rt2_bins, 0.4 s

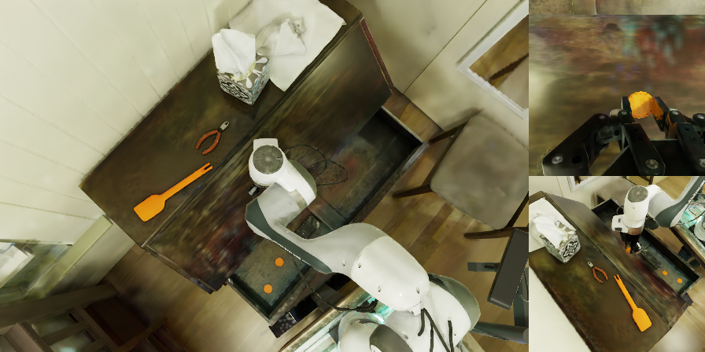R 568 -36 366, 3 1 -100, -18 98 0, 30. Camera 408 80 1576, 14 -10 -98, -60 -80 0

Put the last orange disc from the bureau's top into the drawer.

0 103 101 101 129 130 127 255
